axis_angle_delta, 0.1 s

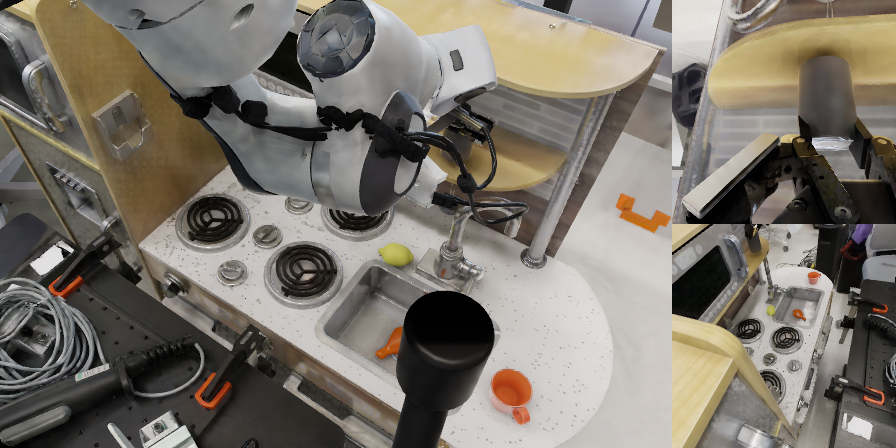R 714 -189 313, 70 -7 -71, 7 100 -3, 33. Camera 153 -405 812, 51 38 -77, 60 -80 0

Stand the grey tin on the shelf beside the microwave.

position: 0.6 1.2 -1.3; rotation: 0.97 0.10 0.21 1.8; gripper: 0.0
